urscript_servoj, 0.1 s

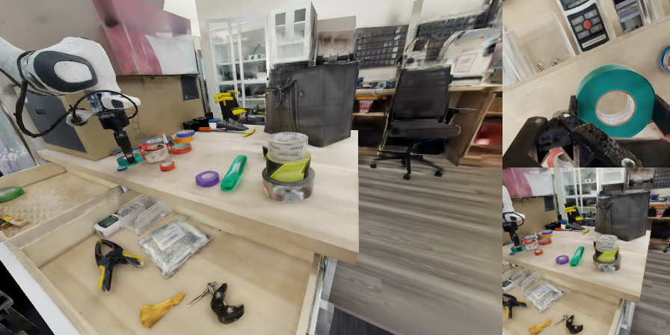R joints 9 19 -5 -116 4 137 26, 599 47 57, 0 1 -100, 43 90 1, 72. Camera 269 -600 281, 79 42 -44, 43 -90 -7
servoj([0.1643, 0.3397, -0.0922, -2.0248, 0.0634, 2.3847, 0.4614])
rq_move(49)

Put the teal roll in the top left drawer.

servoj([0.1706, 0.3409, -0.0980, -2.0222, 0.0484, 2.3820, 0.4758])
rq_move(163)
